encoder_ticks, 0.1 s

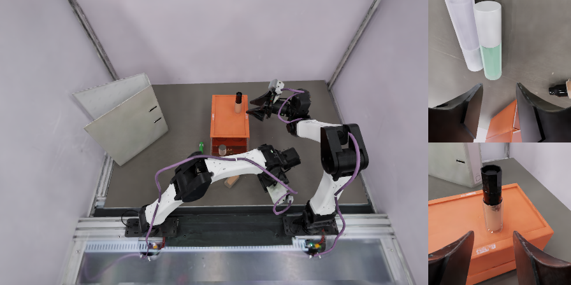R joints 7 106 59 47 -61 -1, 441 -100 202, 36 93 0, 93 -36 -1, 48. L joints -72 131 113 -58 -1 90, 197 -161 72, 9 -22 -97, -31 92 -24, 41. Camera -155 30 924, 51 3 -86, -1 -100 -4
2127,3257,2723,2581,1348,2039,48,1231,3540,3334,1387,2036,3067,41

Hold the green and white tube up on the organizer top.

2127,3257,2723,2581,1348,2039,50,1237,3565,3353,1385,2038,3069,41
